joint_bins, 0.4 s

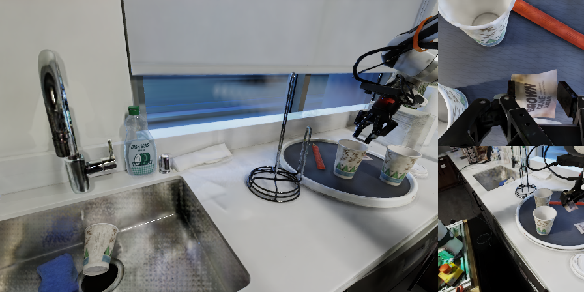R joints -11 30 -23 -87 36 101 54, 614 -221 122, 6 45 -89, 99 -13 -1, 47. Camera 146 547 392, 84 -36 -41, -37 -93 5

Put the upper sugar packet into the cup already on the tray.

111 125 141 127 158 85 118 25
